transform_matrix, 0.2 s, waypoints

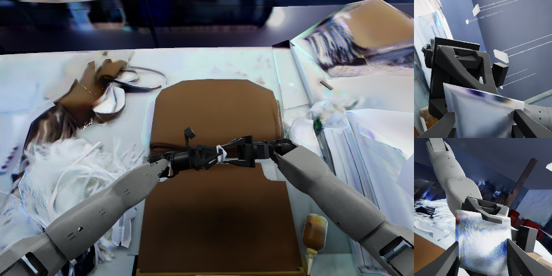R 454 16 236, -23 95 21, 87 10 49, 44. L 453 27 240, 10 -96 24, -29 20 93, 47. Base. Head 0 58. Camera 154 61 812, 53 1 -85, 1 -100 -1
right matrix: -0.443 0.867 -0.229 0.454 -0.294 0.101 0.950 0.016 0.847 0.488 0.210 0.236; gripper: 0.044
left matrix: 0.950 -0.295 0.105 0.453 0.170 0.205 -0.964 0.027 0.263 0.933 0.244 0.240; gripper: 0.047
base: 0.000 0.000 0.000
head: 0.000 1.007

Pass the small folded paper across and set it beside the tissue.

right matrix: -0.446 0.865 -0.231 0.451 -0.291 0.103 0.951 0.018 0.846 0.491 0.206 0.237; gripper: 0.038
left matrix: 0.950 -0.294 0.105 0.453 0.170 0.207 -0.964 0.027 0.261 0.933 0.246 0.240; gripper: 0.036
